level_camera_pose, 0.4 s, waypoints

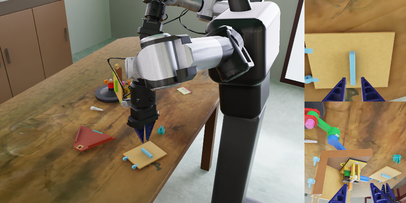R -23 556 1348, -21 87 -44, 96 9 -28, 29. L -27 722 934, -2 100 -1, 77 2 64, 20. Camera 788, 0 51 86, 100 0 0
R494639587479587456596509472029 L493680483498600499577502564020

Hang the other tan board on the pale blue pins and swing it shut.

R494639587479587456596508472029 L493692483498600498577503564021
